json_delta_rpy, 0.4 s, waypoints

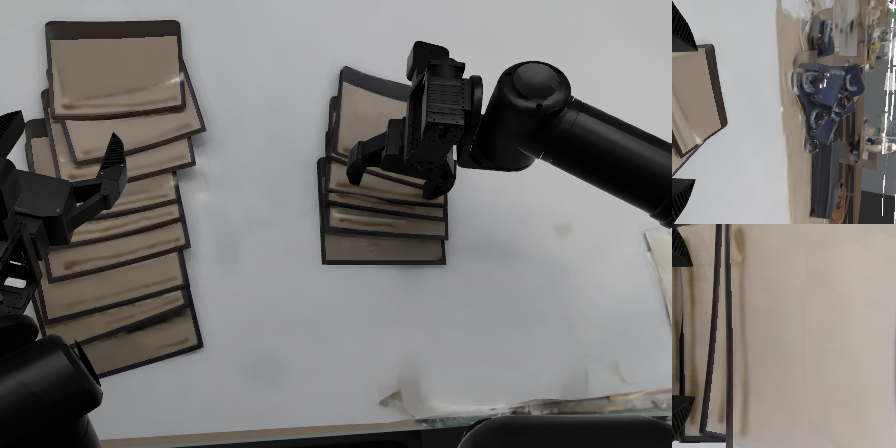R 456 -61 25, -10 2 -99, -19 -98 0, 94. L 472 338 196, 93 -24 -29, -24 -97 3, 94. Camera 151 198 863, 28 -20 -94, -6 -98 19

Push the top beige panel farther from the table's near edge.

{"right": {"position": {"x": 6.6, "y": -1.3, "z": -0.5}, "rotation": {"roll": 0.2, "pitch": 0.0, "yaw": -1.0}}}
